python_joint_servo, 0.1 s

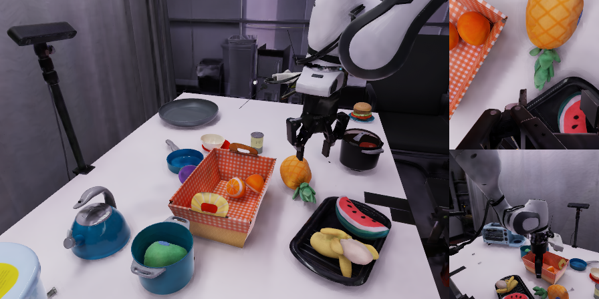R joints -15 14 0 -135 -1 150 -136, 493 -133 150, -1 0 -100, -85 -52 1, 62. Camera 503 503 511, 27 -82 -50, -95 -31 0
arm.servo_j([-0.259, 0.252, -0.001, -2.356, -0.010, 2.611, -2.366])
arm.gripper.move(0.062)

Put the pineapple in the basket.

arm.servo_j([-0.273, 0.303, 0.008, -2.365, 0.005, 2.677, -2.401])
